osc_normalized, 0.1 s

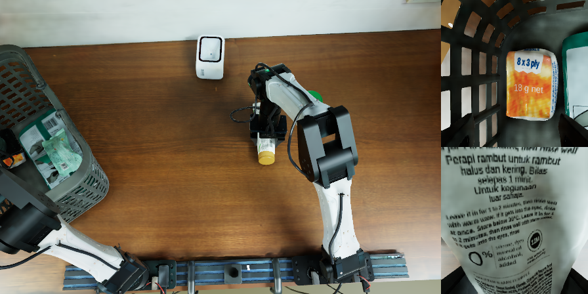R 359 -112 23, -32 2 -95, -6 -100 0, 55. L 327 627 109, 18 43 -89, 54 -79 -28, 65. Camera 21 16 906, 35 1 -94, -3 -100 -2

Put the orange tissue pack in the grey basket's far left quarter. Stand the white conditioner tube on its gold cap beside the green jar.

[0.000, 0.000, 0.000, 0.000, 0.000, 0.000, 0.69, -0.003, 0.002, 0.001, 0.000, 0.000, 0.000, -0.34]
